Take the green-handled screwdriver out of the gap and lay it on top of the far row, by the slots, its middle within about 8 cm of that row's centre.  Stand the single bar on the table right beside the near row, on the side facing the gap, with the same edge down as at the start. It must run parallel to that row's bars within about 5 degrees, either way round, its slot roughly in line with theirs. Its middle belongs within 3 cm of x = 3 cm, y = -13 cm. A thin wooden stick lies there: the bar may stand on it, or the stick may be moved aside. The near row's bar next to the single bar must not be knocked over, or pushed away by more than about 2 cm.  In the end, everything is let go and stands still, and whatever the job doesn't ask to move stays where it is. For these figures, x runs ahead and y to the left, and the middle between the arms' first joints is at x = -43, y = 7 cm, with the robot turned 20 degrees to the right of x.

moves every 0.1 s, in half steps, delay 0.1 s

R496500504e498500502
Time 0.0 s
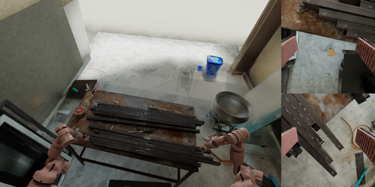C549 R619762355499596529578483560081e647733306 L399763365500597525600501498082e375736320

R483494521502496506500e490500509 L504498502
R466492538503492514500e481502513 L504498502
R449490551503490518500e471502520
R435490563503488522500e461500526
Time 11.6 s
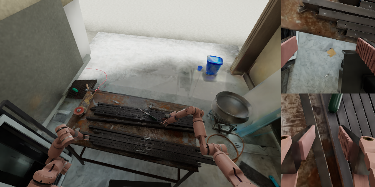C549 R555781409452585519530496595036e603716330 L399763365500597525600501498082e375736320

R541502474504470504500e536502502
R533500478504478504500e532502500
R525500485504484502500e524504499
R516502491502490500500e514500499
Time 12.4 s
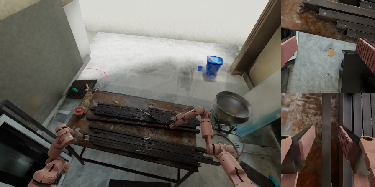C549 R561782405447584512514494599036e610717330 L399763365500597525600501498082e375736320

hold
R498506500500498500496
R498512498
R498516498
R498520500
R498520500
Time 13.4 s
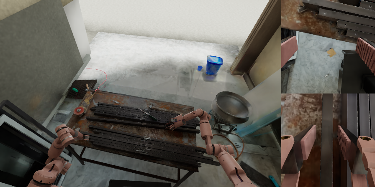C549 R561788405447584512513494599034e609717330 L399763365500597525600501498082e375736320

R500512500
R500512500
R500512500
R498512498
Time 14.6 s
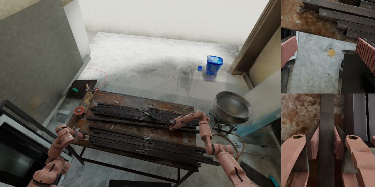C549 R561793405446584512513494599018e609717330 L399763365500597525600501498082e375736320

R500500498500500500493
R500500500500500500493
R498492500
R500486500
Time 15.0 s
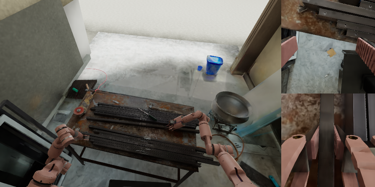C549 R561792404447584512513494599018e609717330 L399763365500597525600501498082e375736320

R500482502
R500480500
R500488500
hold
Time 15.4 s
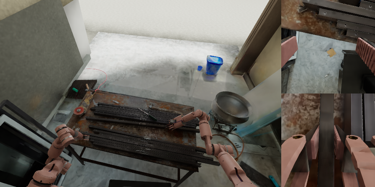C549 R561790404447584512512494599018e609717330 L399763365500597525600501498082e375736320

hold
hold
R502500496
R506500492
R507500484
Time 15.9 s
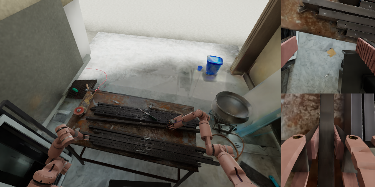C549 R561789403447584512512494599018e610719329 L399763365500597525600501498082e375736320

R509502480498502500490
R509502476
R511502473498502500504
R509504482
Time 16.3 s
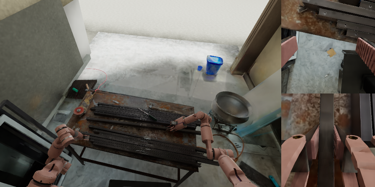C549 R563789398447584511514495599018e612725325 L399763365500597525600501498082e375736320

R507504482498502500490
R509500476498504500490
R509500482500502500504
R509504480498502500500
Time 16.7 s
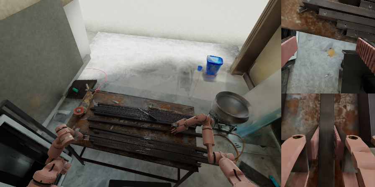C549 R565790394447584511516497599018e614730321 L399763365500597525600501498082e375736320

R509500476498502500490
R507502480
R509502482500502500504
R509502478
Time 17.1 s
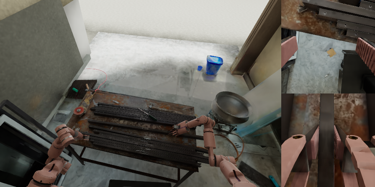C549 R566789389447584512517498598018e616734317 L399763365500597525600501498082e375736320

R507500482498502500490
R507500480
R511500477498502500504
R509502482
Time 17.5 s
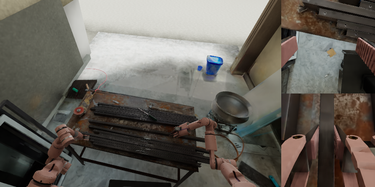C549 R568790385447584511518499598018e618737314 L399763365500597525600501498082e375736320

R507504480498502500490
R509502476
R509502480498502498504
R507510486
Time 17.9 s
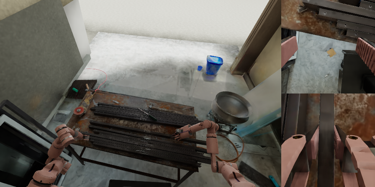C549 R570790380447584510520500598018e619739311 L399763365500597525600501498082e375736320

R505518488500502500490
R503516490
R500508496500500500504
R500506498
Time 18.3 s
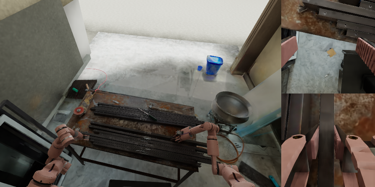C549 R570792379447584511521500598018e620741309 L399763365500597525600501498082e375736320

R500504498500500500514
R500502500500500500512
R500502500500500500509
hold
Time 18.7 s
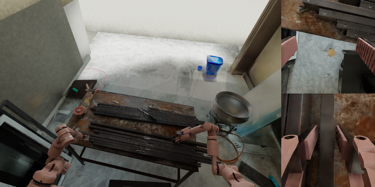C549 R570792379447584511521500598029e620741309 L399763365500597525600501498082e375736320

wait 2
R500486500
R500472500
R506448500
R512426499
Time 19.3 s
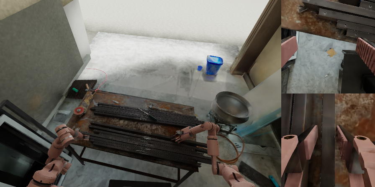C549 R571787378447584511521501598029e621740310 L399763365500597525600501498082e375736320

R526416497
R538410494
R540424498502500500522
R536438498502500500522
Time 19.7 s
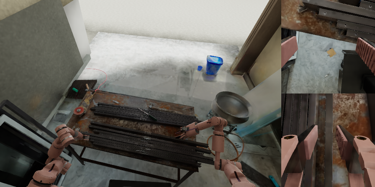C549 R577769378447584511520500598036e624735315 L399763365500597525600501498082e375736320

R520468497500500500514
R504494502
hold
hold
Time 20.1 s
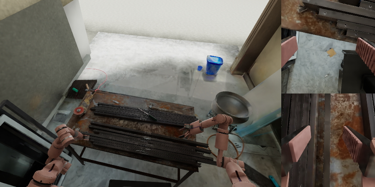C549 R580765377447584511521500598049e627733317 L399763365500597525600501498082e375736320

hold
hold
hold
hold
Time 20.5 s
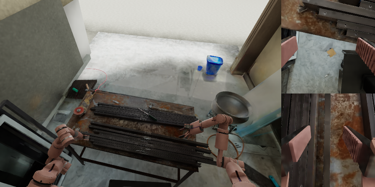C549 R580765377447584511521500598049e627733317 L399763365500597525600501498082e375736320

hold
hold
hold
hold
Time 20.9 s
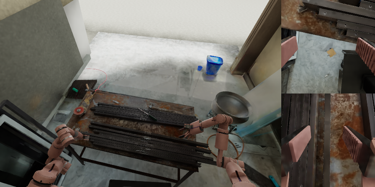C549 R580765377447584511521500598049e627733317 L399763365500597525600501498082e375736320

hold
hold
hold
hold
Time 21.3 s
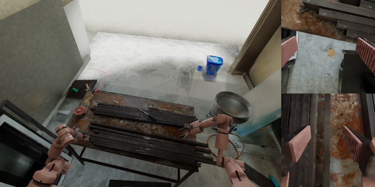C549 R580765377447584511521500598049e627733317 L399763365500597525600501498082e375736320

done
